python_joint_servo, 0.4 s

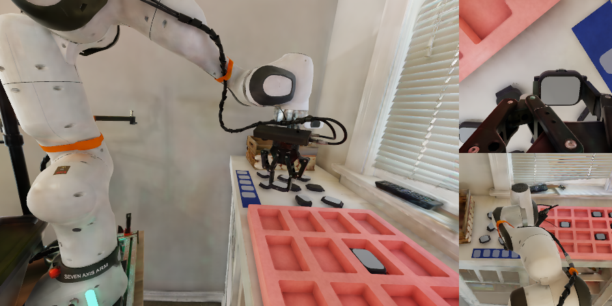R joints 3 -9 -10 -126 -1 118 -40, 501 -67 67, 2 1 -100, -54 84 0, 52. Camera 150 -474 286, 39 89 -26, 92 -38 7
arm.servo_j([0.045, -0.165, -0.178, -2.191, -0.014, 2.067, -0.699])
arm.gripper.move(0.052)

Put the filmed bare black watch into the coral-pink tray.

arm.servo_j([-0.044, -0.170, -0.222, -2.152, -0.038, 2.005, -0.455])
arm.gripper.move(0.012)
